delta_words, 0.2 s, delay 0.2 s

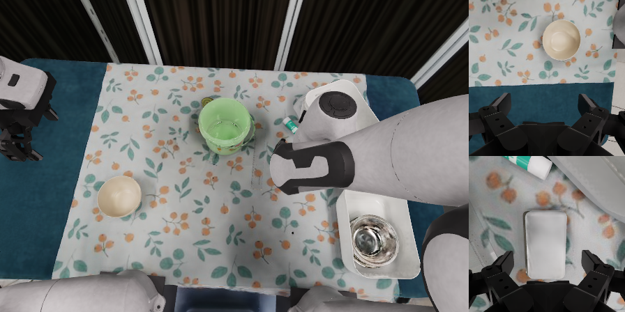R 196 784 291, -1 100 1, 91 2 -41, 85. L -376 550 261, -1 100 -5, -9 -5 -100, 85. Camera 838, 2 93 37, 100 -2 0

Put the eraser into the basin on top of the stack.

R down 31 away 5 cw 1 open 1 L right 0 open 1
